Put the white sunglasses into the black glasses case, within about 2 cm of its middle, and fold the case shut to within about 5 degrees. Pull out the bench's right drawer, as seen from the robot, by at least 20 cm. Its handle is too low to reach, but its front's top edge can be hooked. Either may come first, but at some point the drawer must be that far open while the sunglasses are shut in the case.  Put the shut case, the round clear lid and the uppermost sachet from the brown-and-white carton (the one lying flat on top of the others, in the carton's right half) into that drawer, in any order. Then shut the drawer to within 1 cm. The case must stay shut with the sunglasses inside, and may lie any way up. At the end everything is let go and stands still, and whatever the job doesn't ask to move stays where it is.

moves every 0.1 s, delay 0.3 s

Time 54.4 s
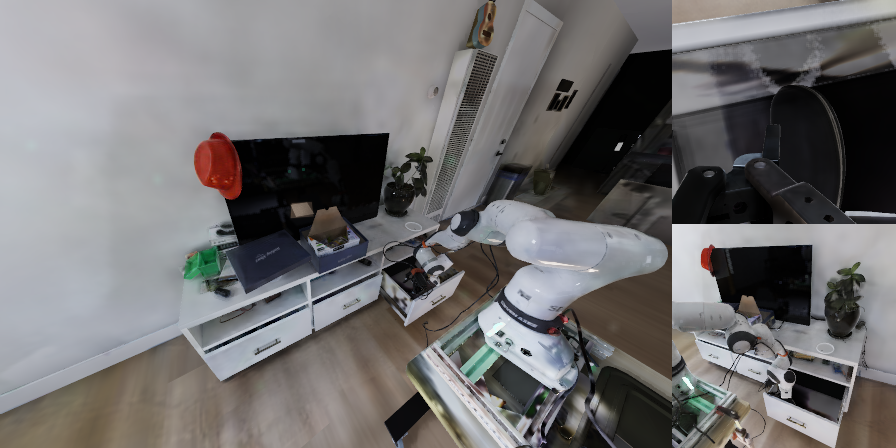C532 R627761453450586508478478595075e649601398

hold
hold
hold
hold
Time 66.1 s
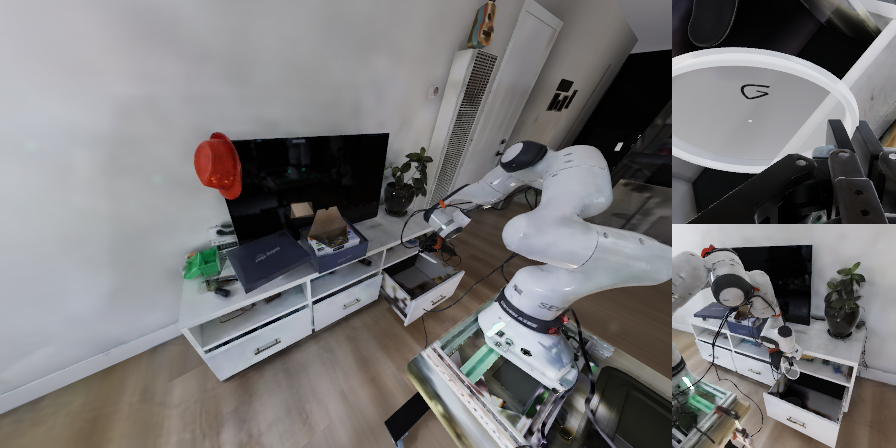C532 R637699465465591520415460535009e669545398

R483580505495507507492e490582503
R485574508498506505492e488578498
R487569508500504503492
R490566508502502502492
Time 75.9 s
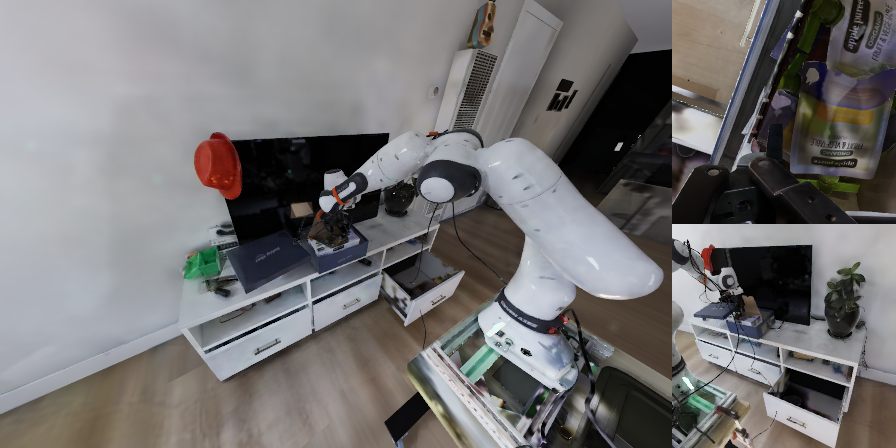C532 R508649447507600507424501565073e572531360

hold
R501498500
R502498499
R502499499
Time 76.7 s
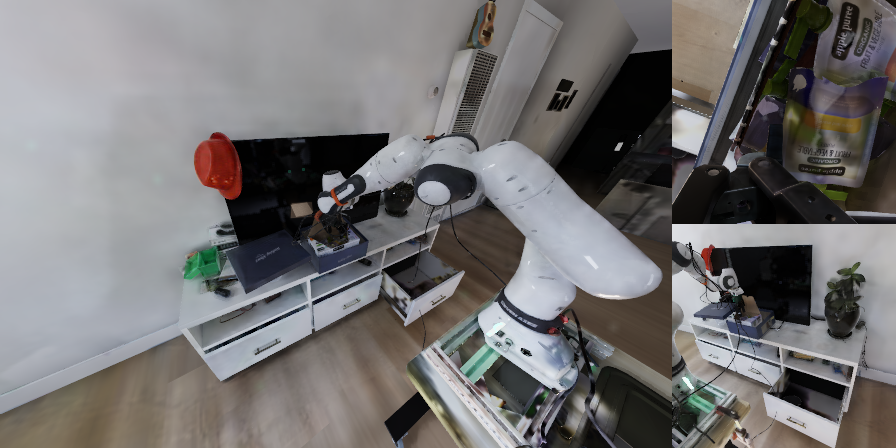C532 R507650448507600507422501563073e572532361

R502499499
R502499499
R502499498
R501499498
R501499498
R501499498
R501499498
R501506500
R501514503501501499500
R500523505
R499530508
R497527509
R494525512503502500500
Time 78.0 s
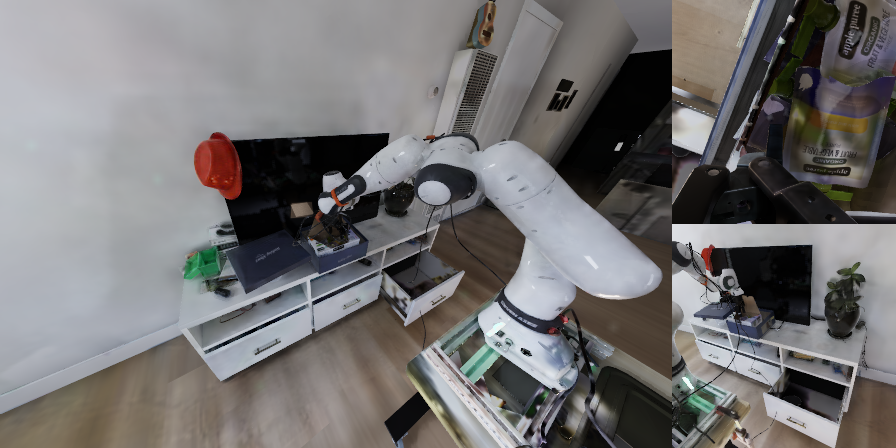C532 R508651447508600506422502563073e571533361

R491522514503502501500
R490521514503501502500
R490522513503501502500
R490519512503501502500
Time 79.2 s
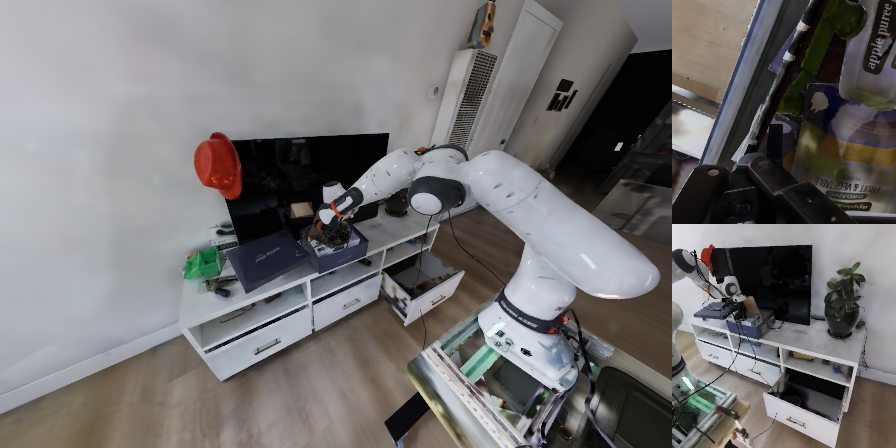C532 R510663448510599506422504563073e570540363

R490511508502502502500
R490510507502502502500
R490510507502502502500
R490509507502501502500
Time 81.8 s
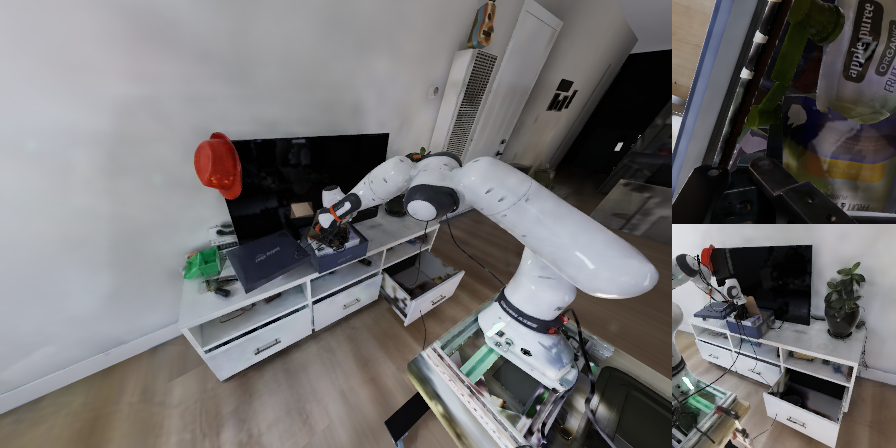C532 R508667451508599508424501564073e569545365

R500501502498500499491
R500501503496500498491
R500501503496500498493
R499501505496500498500
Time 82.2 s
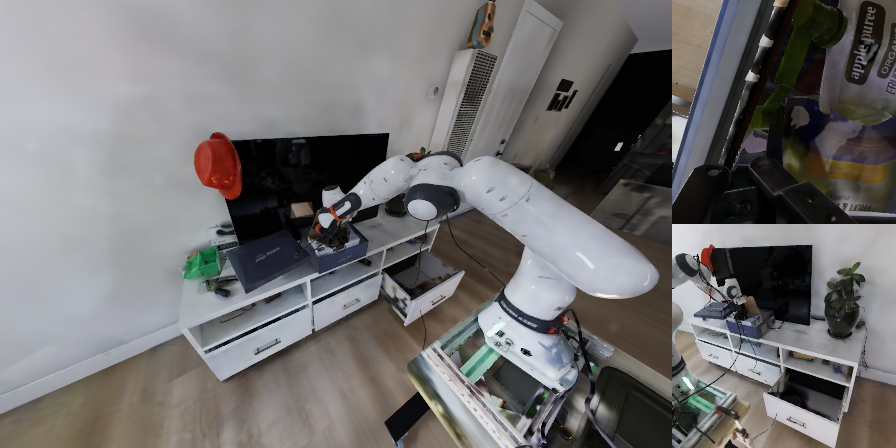C532 R508667450508599508424501564071e569544364

R498505506
R498508506
R497511505
R497513505
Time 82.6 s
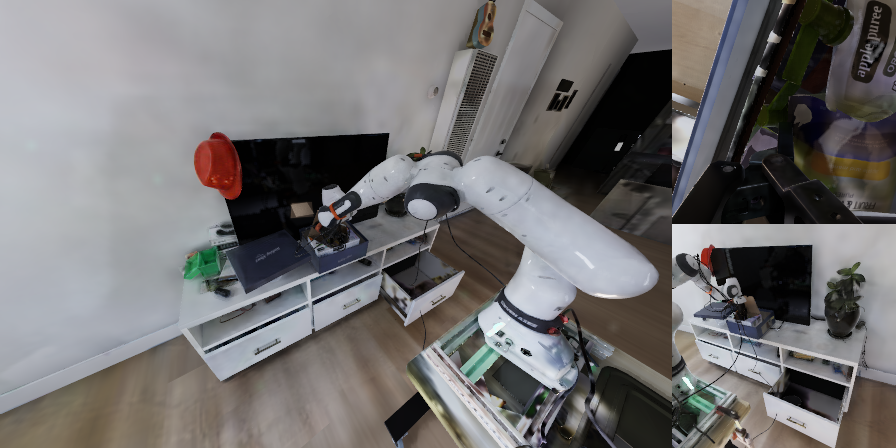C532 R508666450510599505424504565063e569545365

R497512505
R497510505
R497509505
R496508506
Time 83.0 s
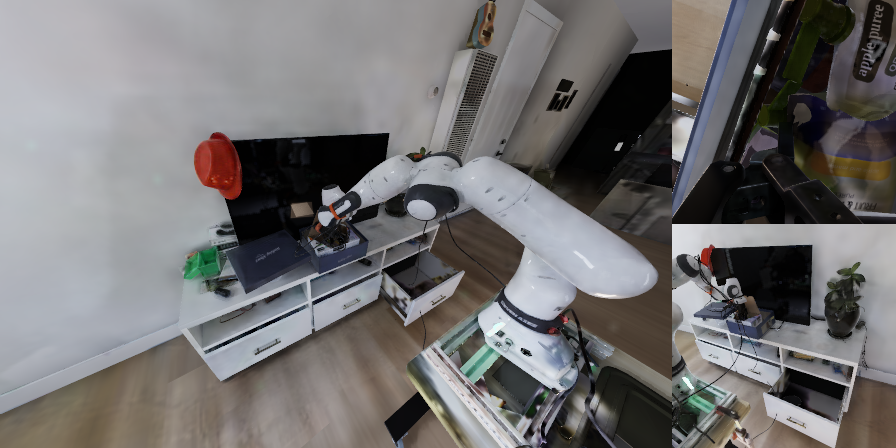C532 R509667450510599505424505564063e569545365

R496508506
R496508506
R496507506
R496507506
R496506506
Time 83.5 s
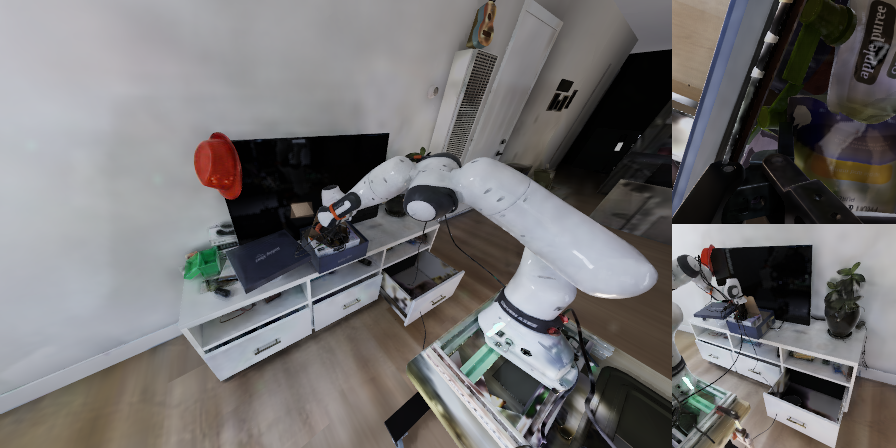C532 R509668449511599503424506565063e569546366

R496506506
R496506506
R496503505502499501509
R496500504502499501509
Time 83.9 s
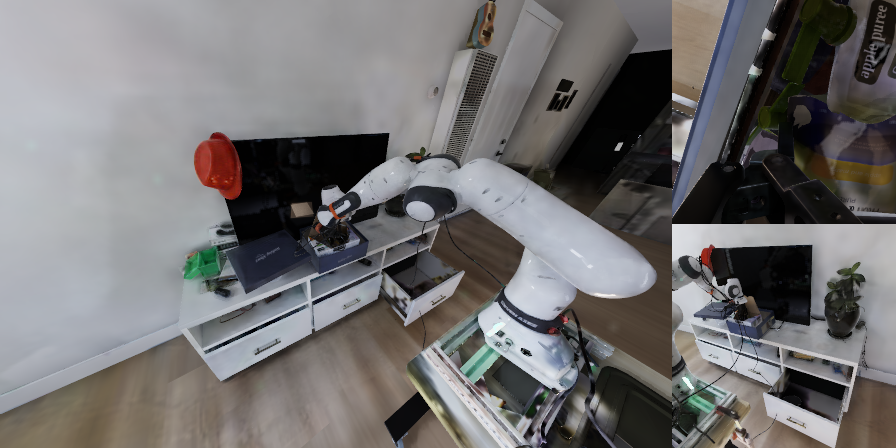C532 R509668449511599503424507565063e570547367

R497498503502499501506
R497495502
R497495502
R497495502
R497495502
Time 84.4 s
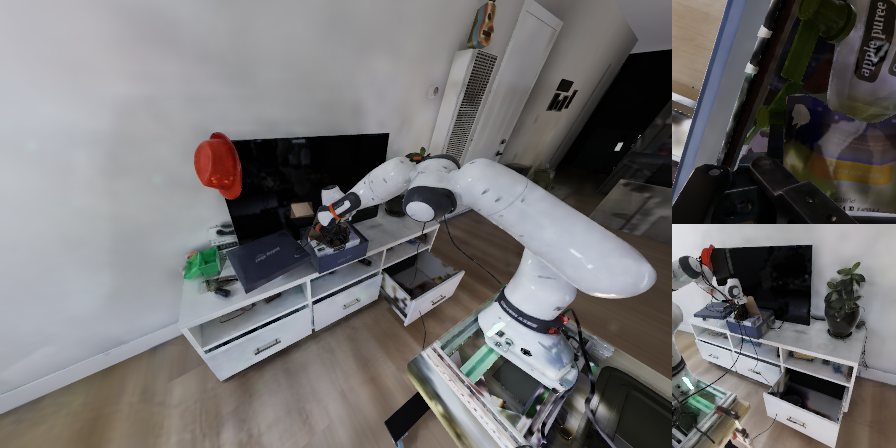C532 R509668450511599503424507565072e570547367

R497495502
R497495502
R497495501
R498496500
R499496499
R500496499
R501497499
R502498500
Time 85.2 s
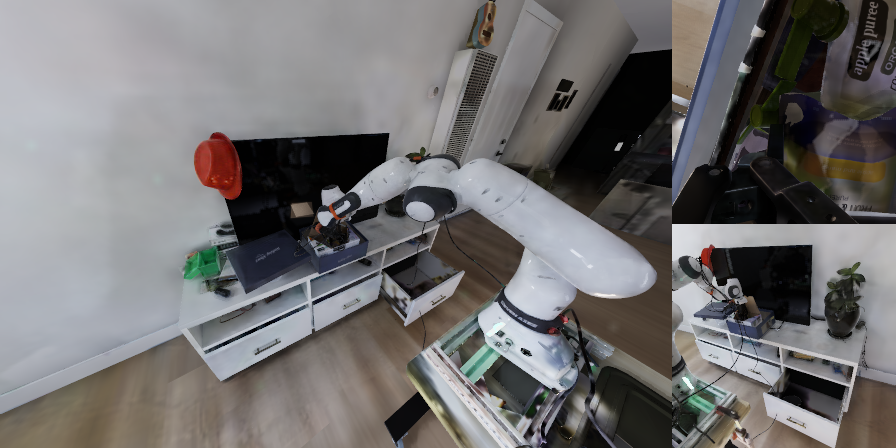C532 R508668450510599504423505564072e570547366

R502499501
R502500501
R501500502
hold
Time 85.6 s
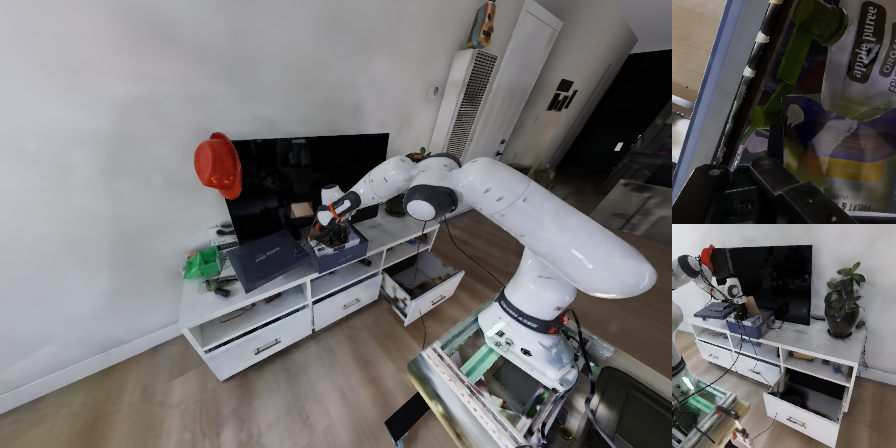C532 R508667450510599504424505564072e569546366

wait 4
R500502501498498499500
R500503501496497498500
R500504501495496498500
R500505502494496497500
R499506503495497498500
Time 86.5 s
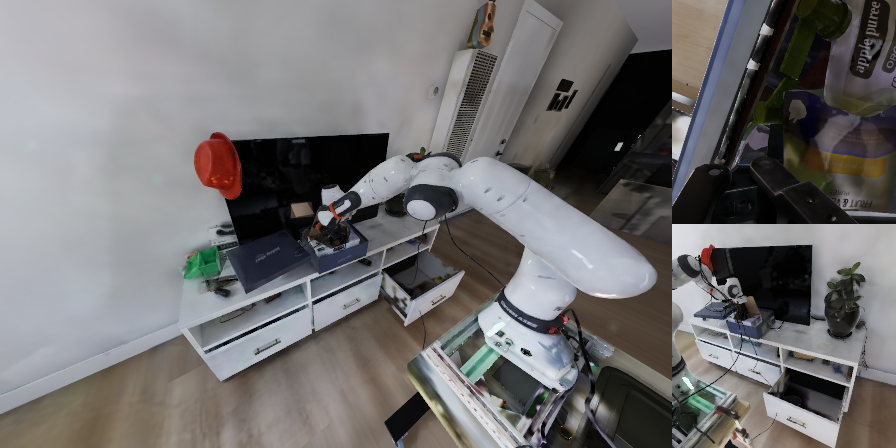C532 R508667450510599504423506563072e570546366

R498507504496499499500
R497507503496500500500
R496507502497500500500
R495506501497500500492
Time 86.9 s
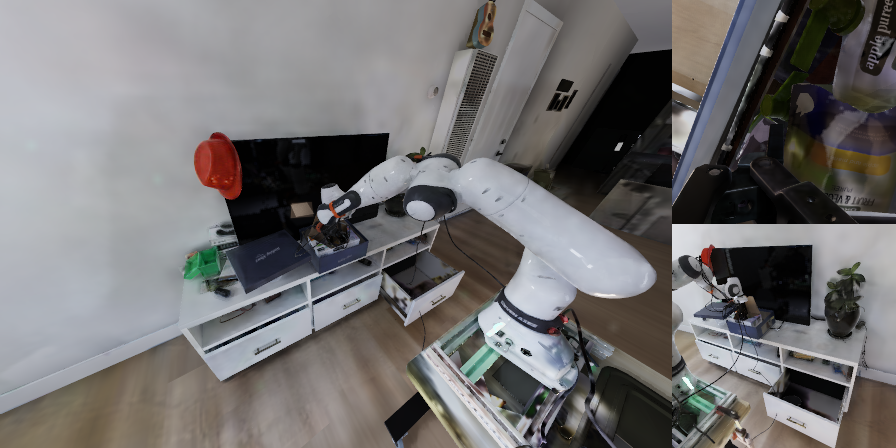C532 R509666450512599502421509560072e570547367

R495505501497500500492
R495504502497500500494
R496501503
R495499503
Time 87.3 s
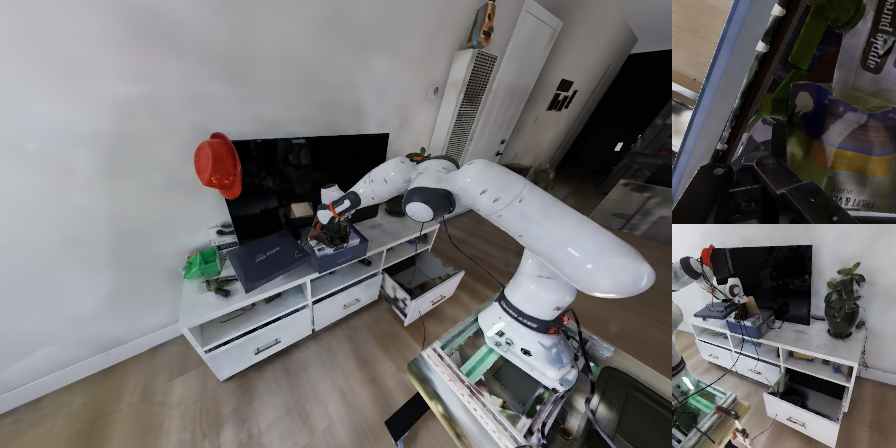C532 R509668450513599500421510560064e570548368

R495498502
R496498501
R497499500
hold
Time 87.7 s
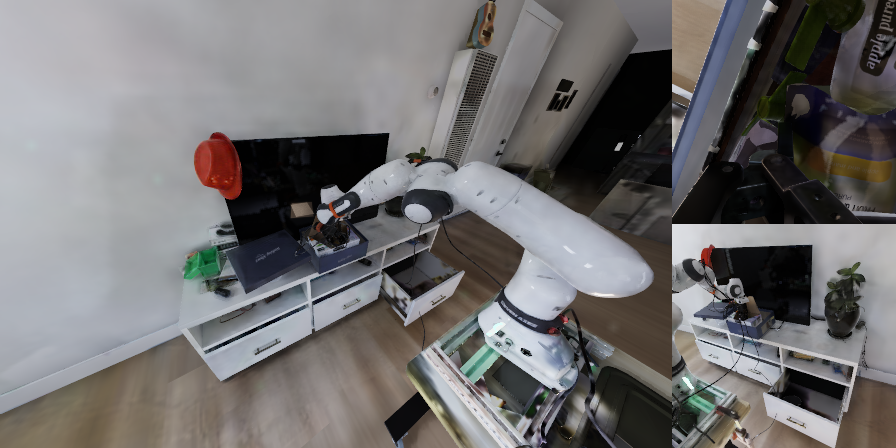C532 R509668451513599499421511560063e570550369

hold
hold
hold
hold
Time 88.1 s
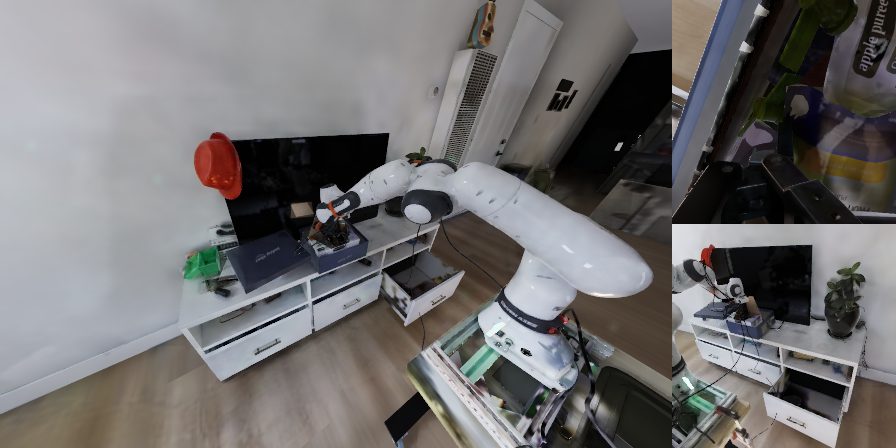C532 R508668451513599498421511560063e571551370

hold
R500502501
R500504501
R500506501
R500508501
R500508501
R500508501
R500506502
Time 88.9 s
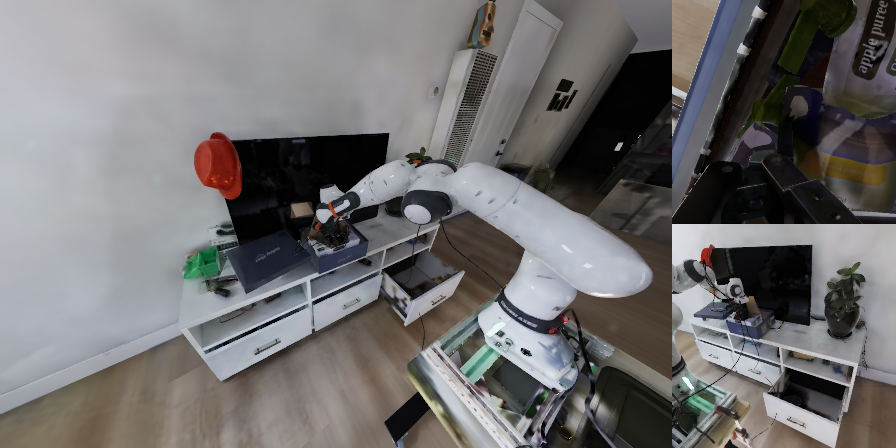C532 R508669450513599498421511560063e571551370

R499505502
R499504502
R499503502
R499503502
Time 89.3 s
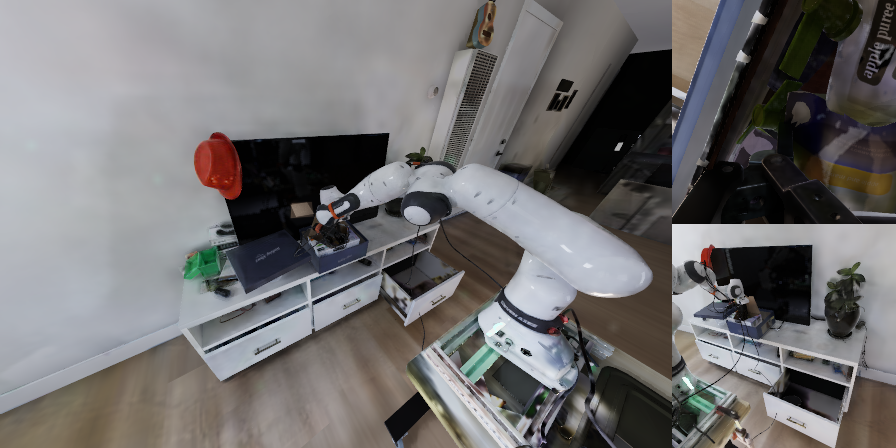C532 R509670450513599498421512559063e571552370

R499503503
R499503503
R499503503
R499502503501501501460
R499502503501501501460
R499502502501501501460
R500502502501501501460
R500502502501501501460
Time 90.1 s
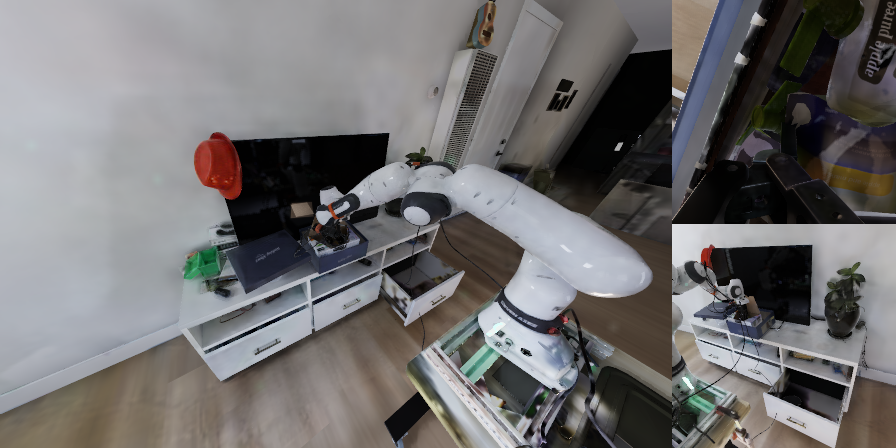C532 R508670450513599498420512559058e571553370

R500502502501501501460
R500502502
R500502502
R500502502
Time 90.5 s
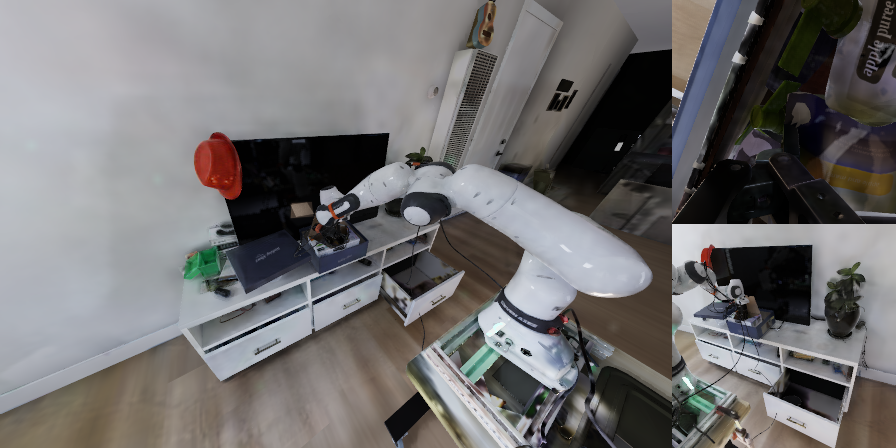C532 R508671450513599498420512559057e571553370

R500502502
R500502502
R500502502
R500502502
R500502502
R500502502
R500502502
R500502502
R500502502
R500502502
R500502502
R499494501503500501490
R499486500504500502490
R495478498504501504490
R493470493502501506490
R486465484496501509490
R479461477490502512490
R477457473487501513490
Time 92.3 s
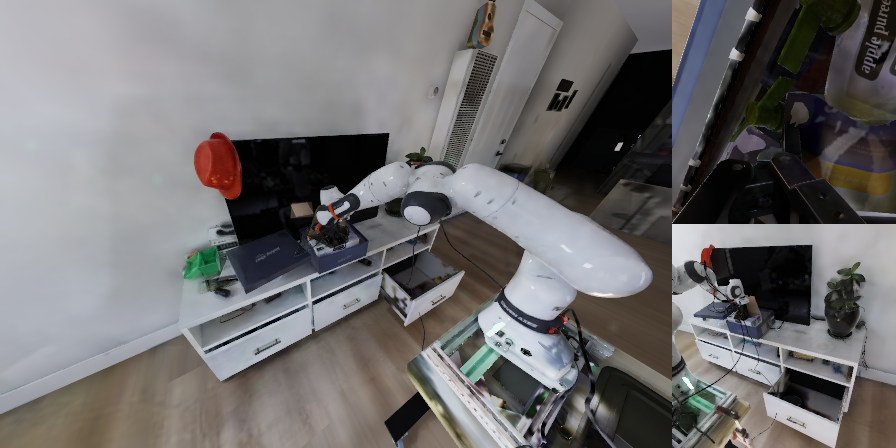C532 R507669452510599501420508560057e571551370

R481455471485500513490
R489445473488499508490
R495436475491499505490
R507434474493499502490
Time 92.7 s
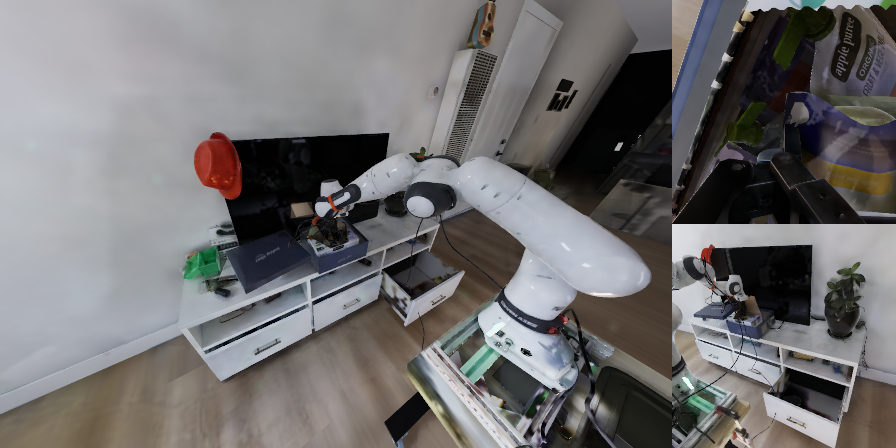C532 R498660449498600495421502561057e572545370

R517435473494498501490
R542451469495498500490
R566467464495498499490
R590482461496499498490
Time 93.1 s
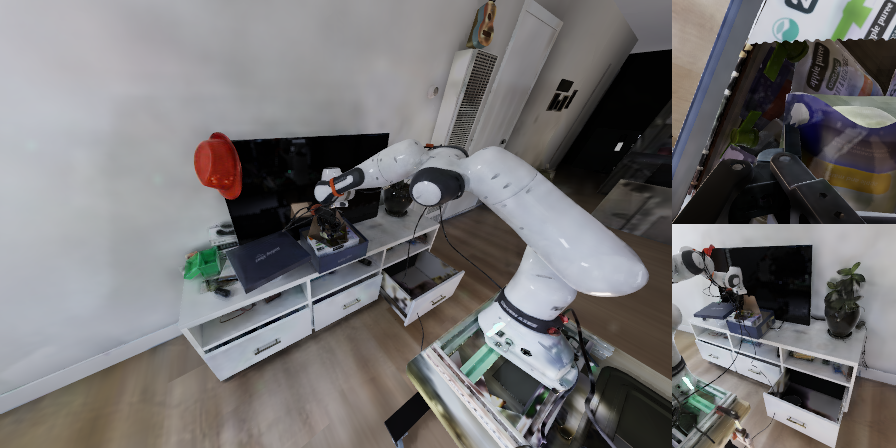C532 R496645448493599491422500562057e576536370

R604490460
R611498461498501500490
R613502463499502501490
R611510469499505503490
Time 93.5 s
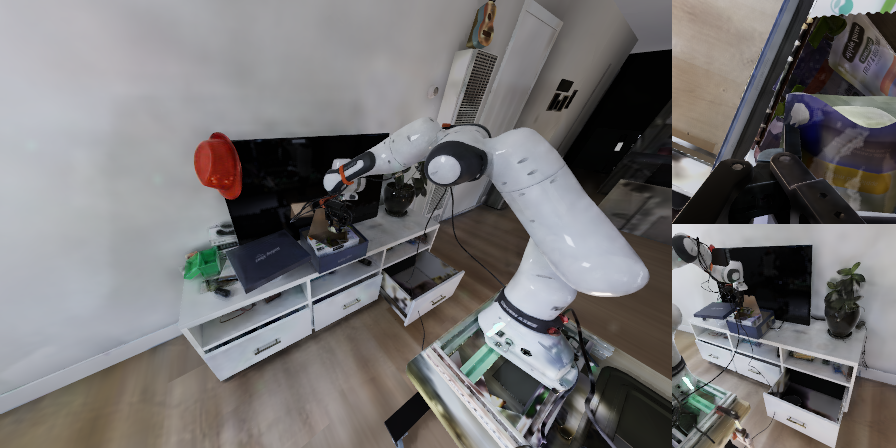C532 R513639445493599488422502562057e583522367

R607517474499507505490
R602522480499509506490
R598525484499510506490
R594526487500510506490
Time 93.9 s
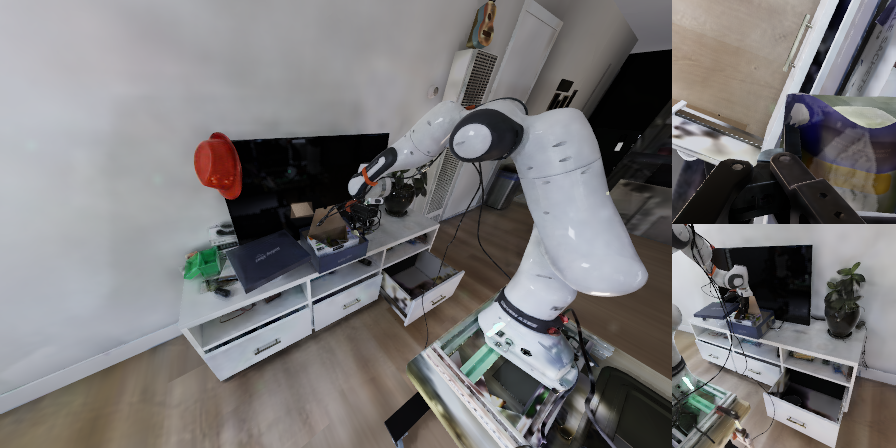C532 R544644443493599490425501566057e593510366

R590527489500510507490
R585530491501510507490
R582534493501510507490
R577543497501509507490
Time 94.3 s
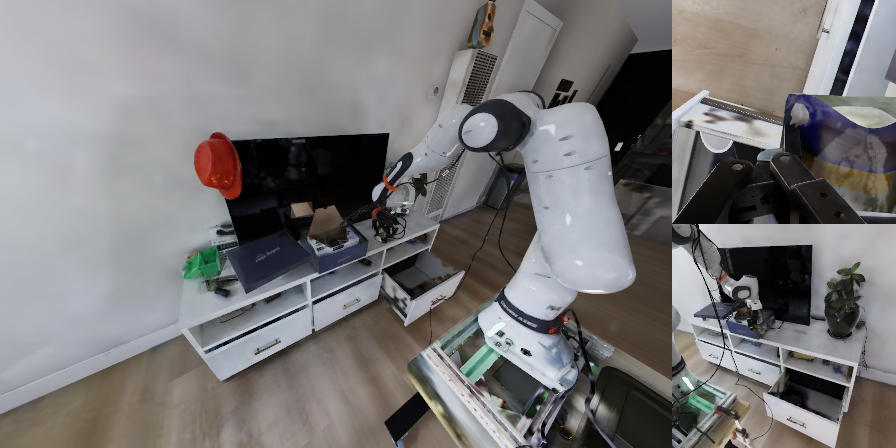C532 R570654445489599492432498574057e600507370

R573552499501509508490
R566562503500508508490
R559569507500507508490
R549577512501506509490
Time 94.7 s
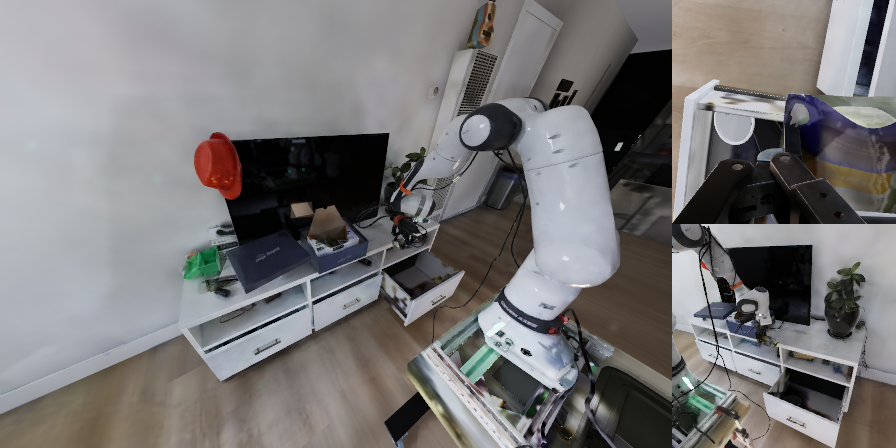C532 R599668447480598495443492582057e611512381

R541583516501506510490
R534589518501505510490
R529592520501505510490
R525594520501505511490
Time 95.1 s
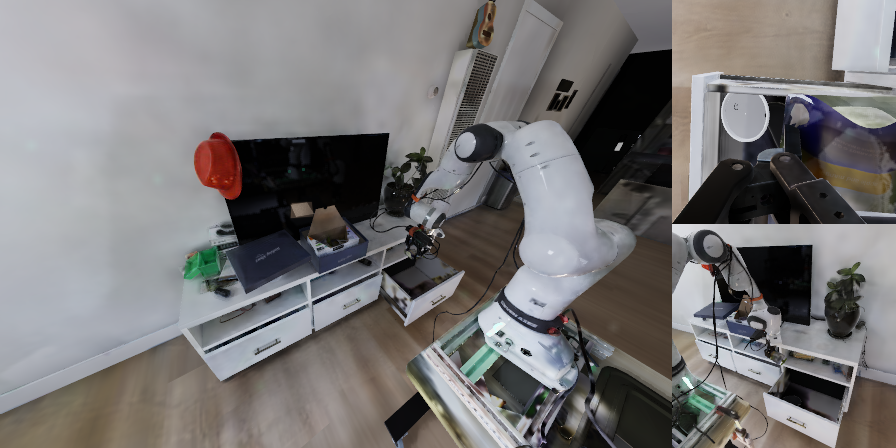C532 R618689449471596497451488586057e623527396

R522594520501504511490
R515589516501503510490
R508585512502502509490
R498579505502501507490
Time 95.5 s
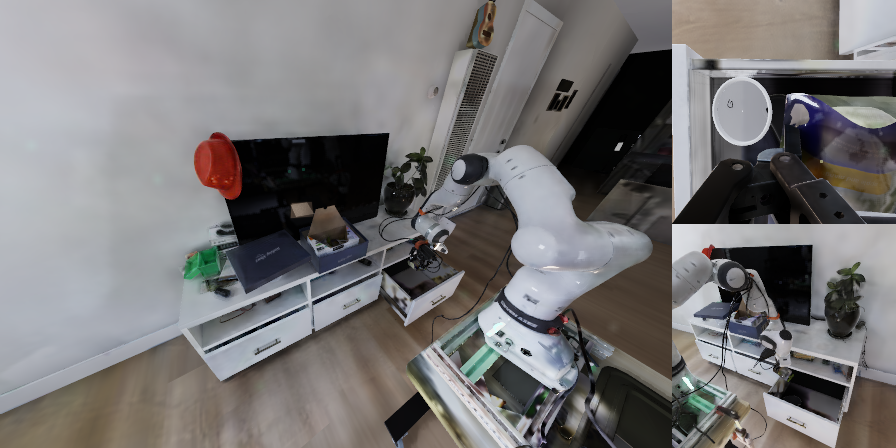C532 R629716453463593498457485589057e635552406

R492576500502500505490
R488567497501499503490
R488559497501498502490
R489544498501497502490
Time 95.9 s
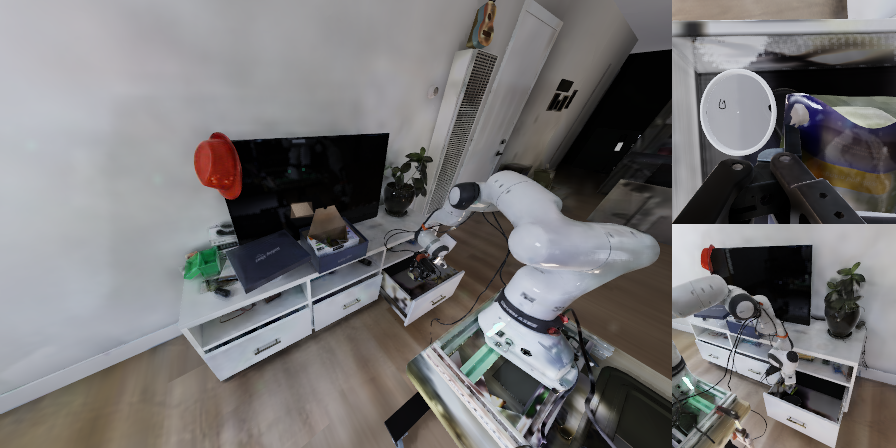C532 R633740454458591501462482591056e642576406

R491532499501497502490
R492520499
R492513499
R492509498
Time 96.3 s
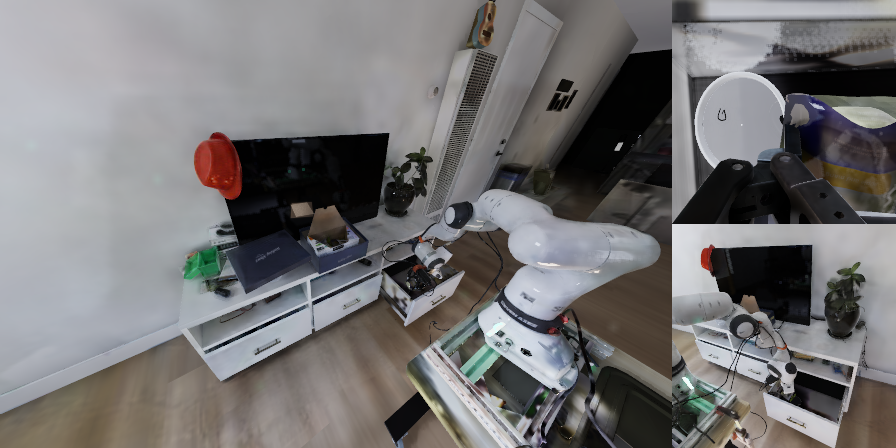C532 R631756452457590502462480590056e642593402

R492507497
R492507496498498501490
R492507494498498501490
R492505494498498501490
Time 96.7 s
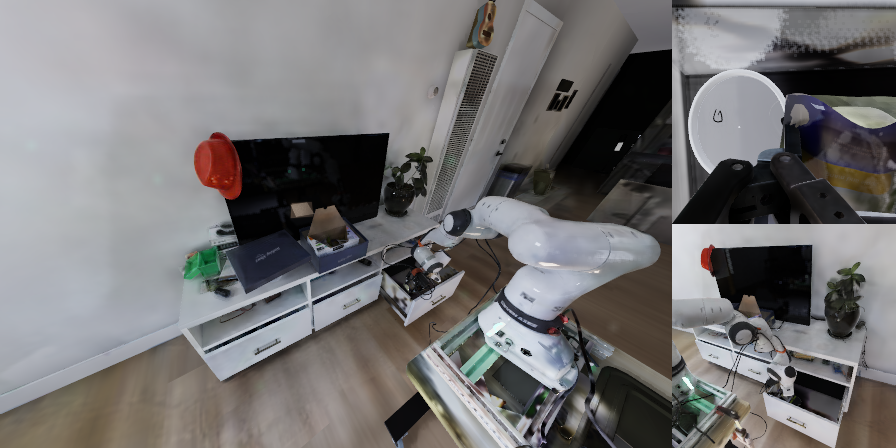C532 R630760452457590503462479590056e642599400

R492502495498498501490
R493500495497498501490
R493499494497498501490
R493499493497497501490
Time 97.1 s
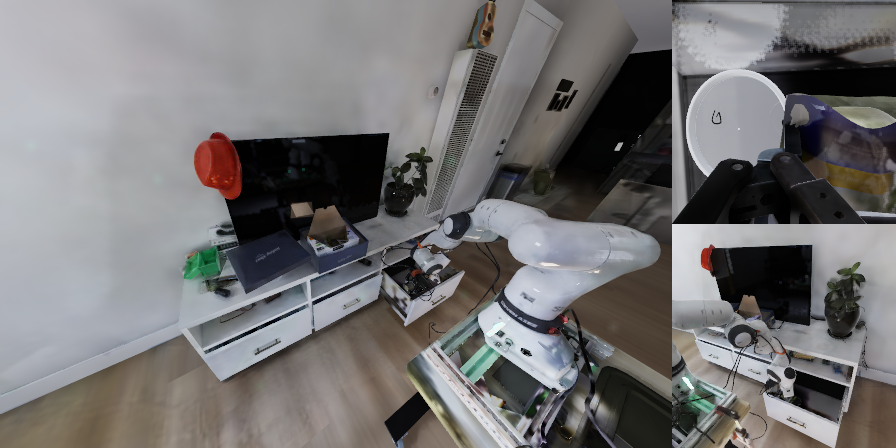C532 R630762452457590504462478590056e642601399

R495499494498498500490
R497499496
R500498497
R501498498
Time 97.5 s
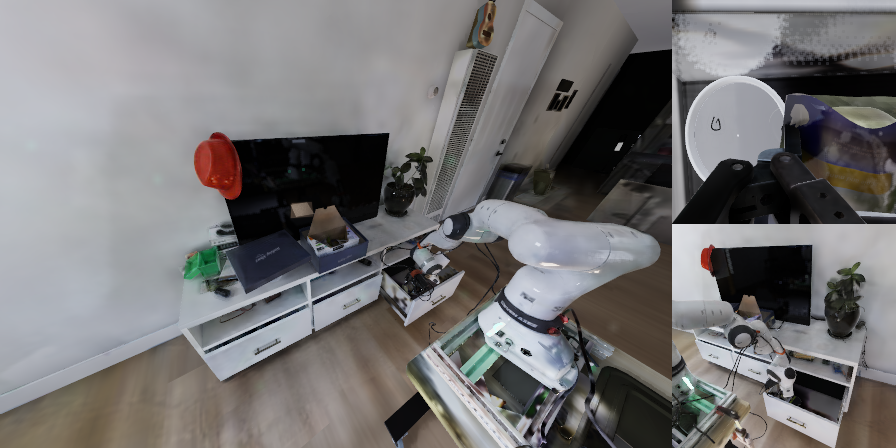C532 R629762452456590503462479590056e642602399

R502498498
R502498499
R501498499
R500498499
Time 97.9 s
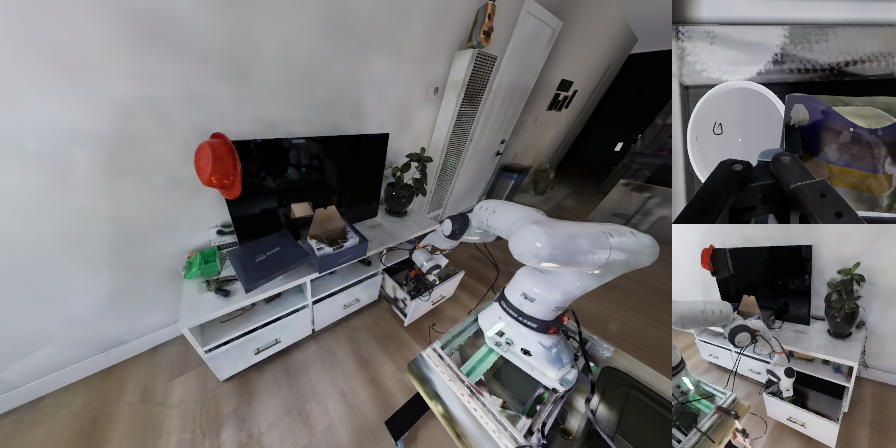C532 R628763451456590501461479590056e641602399

R499498499
R499497500
R499497500
R499497500
R499498500
hold
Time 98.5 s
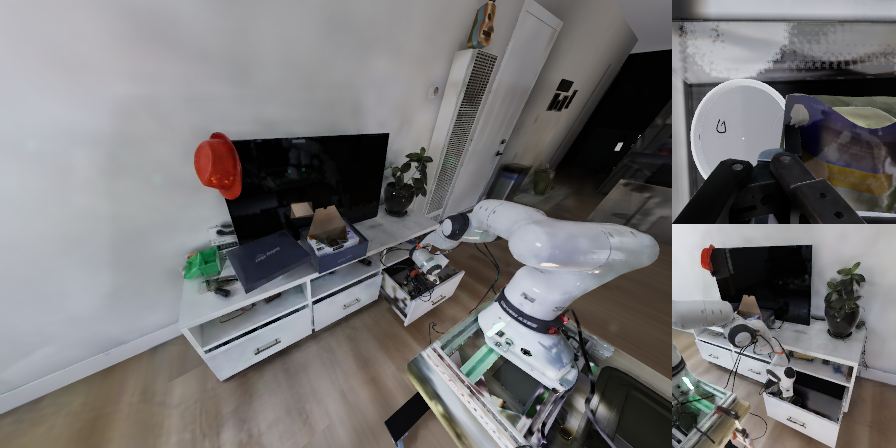C532 R628762451456590501461480590056e641601399

hold
hold
hold
R500501501500500500514
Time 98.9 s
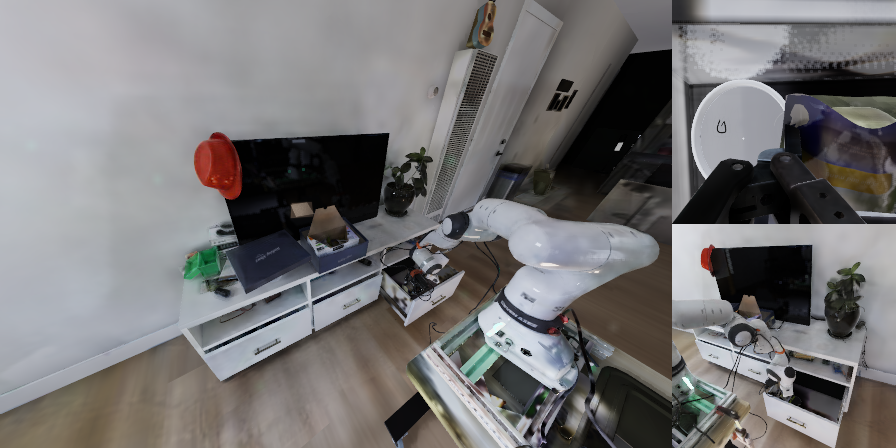C532 R628762451456590501461480590056e641601399

R500501501500500500514
R500501501500500500514
R500501501500500500508
hold
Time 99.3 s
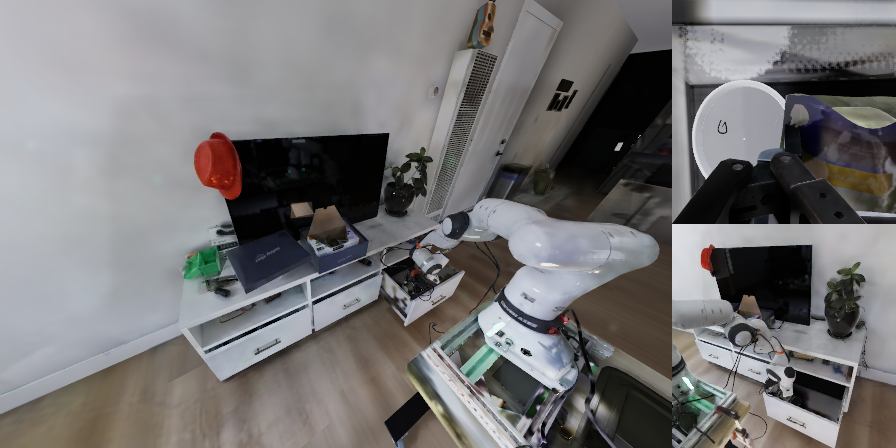C532 R628762451456590501461480590063e641601399

hold
hold
hold
hold
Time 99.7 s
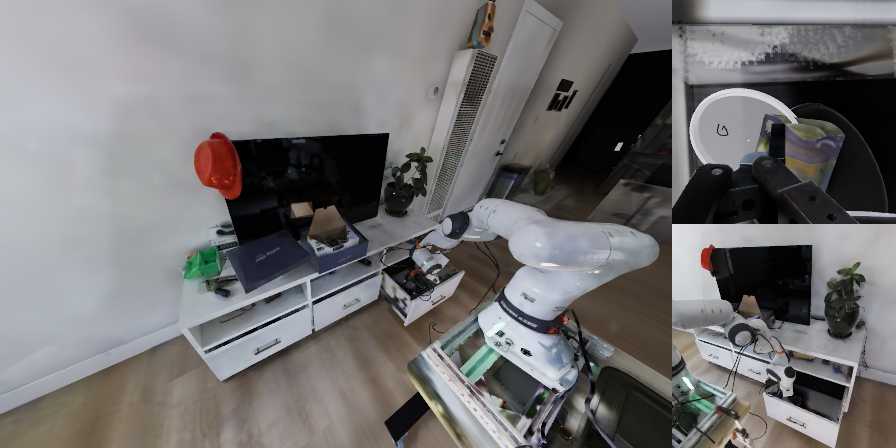C532 R628762451456590501461480590070e641601399

hold
hold
hold
hold
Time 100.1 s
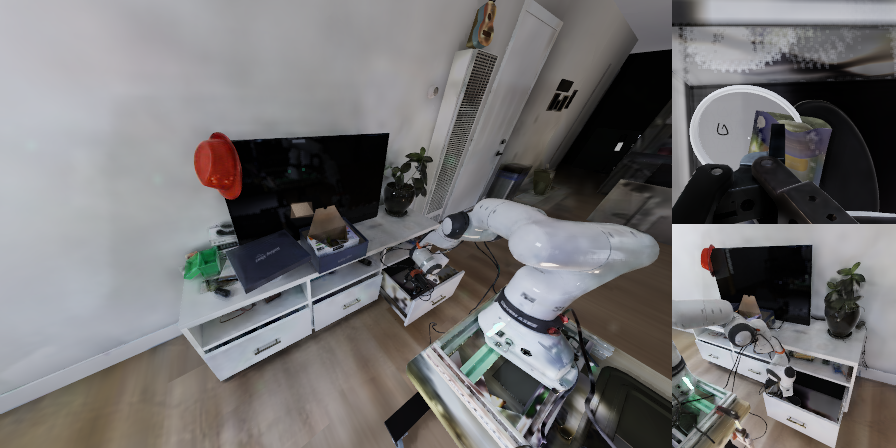C532 R628762451456590501461480590070e640600399

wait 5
R501493500499499495485
R502483500497498491485
R503469500495497483488
R504456499494497477500
R504447497493497474500
R505441493492497472500
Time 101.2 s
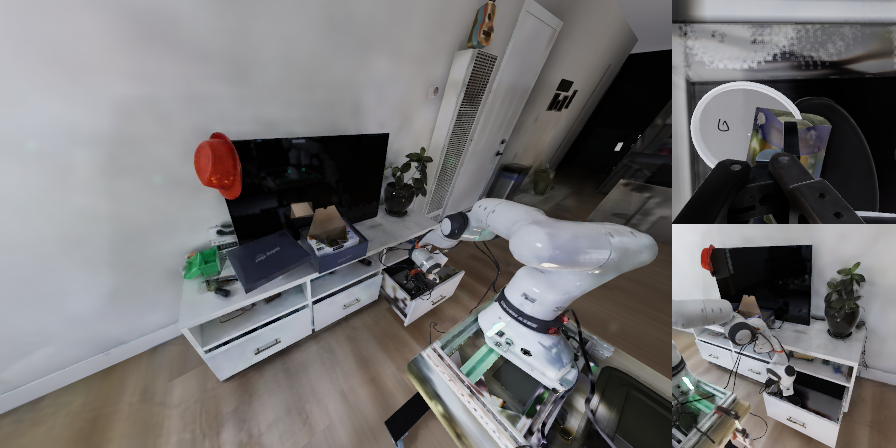C532 R629760452461592498459484590055e636598400

R510441484492497472500
R515442476492497472500
R519454461493498477500
R521465448494499481500
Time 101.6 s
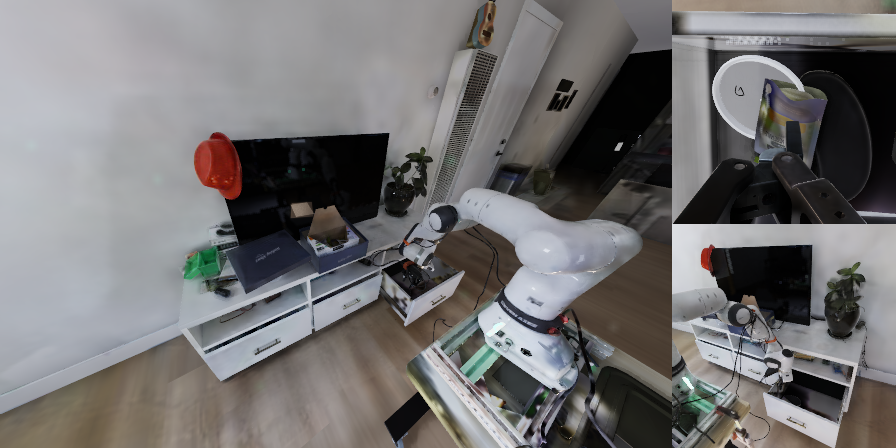C532 R628748455486599491453501588055e619587402

R521475444495499486500
R523483443497499490500e485471497
R521487444499499493500e494474500
R518489443500499495500
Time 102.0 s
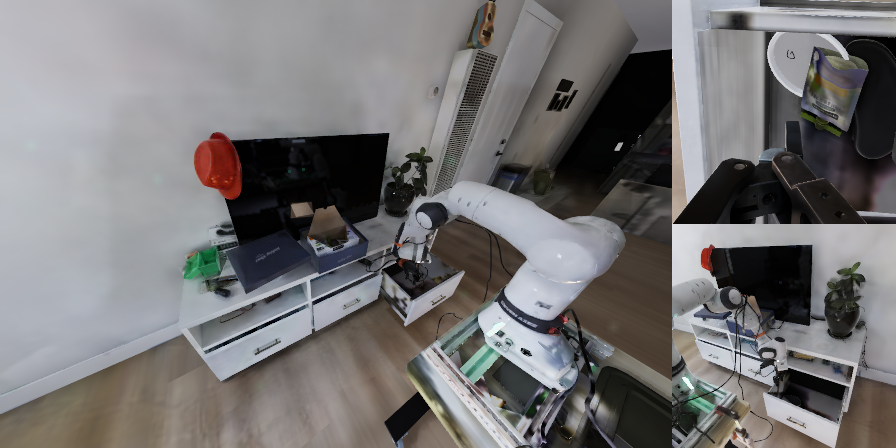C532 R631739446507599485453517587055e604578399

R511489454
R507490454500498499500
R506490454500498499500
R508491449500498499500
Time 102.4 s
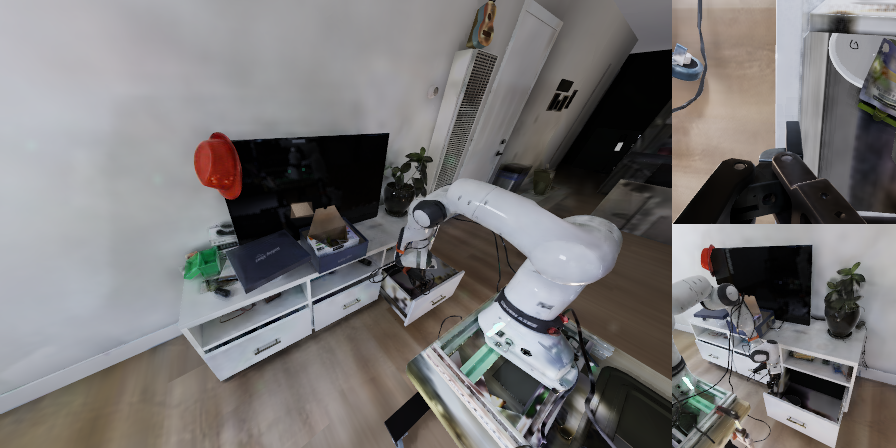C532 R638739432516597484454521586055e600575397

R506490458
R506492457500498500500
R507493456500498500500
R505492463
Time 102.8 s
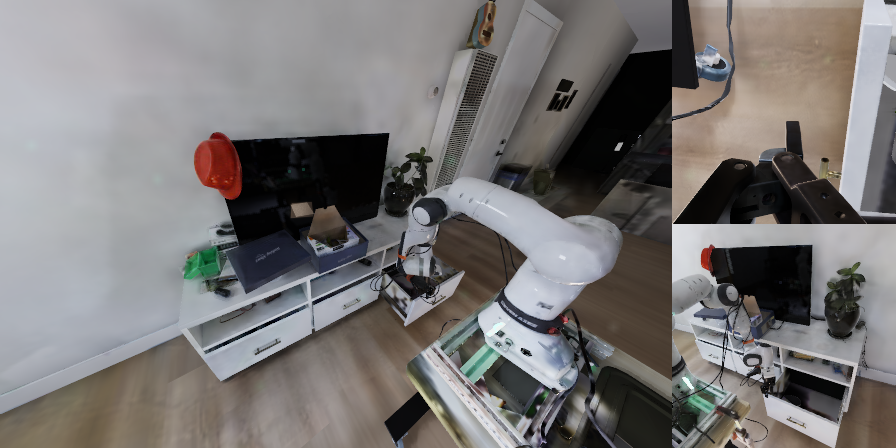C532 R640739420519597484454523586055e600574397

R503505472
R500518482501499503500
R498525492502499503500e525521507
R497530499503498503500
